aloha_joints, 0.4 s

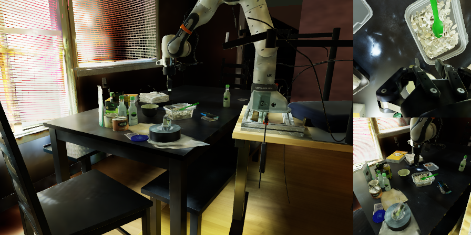R joints 0 22 -5 -125 3 146 -28, 554 -41 152, -2 1 -100, -39 92 2, 39. Camera 9 1421 427, 31 -91 -27, -95 -32 0
[0.008, 0.380, -0.085, -2.188, 0.058, 2.551, -0.493, 0.44]

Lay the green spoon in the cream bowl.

[-0.114, 0.080, -0.093, -2.635, -0.003, 2.715, -0.909, 0.44]
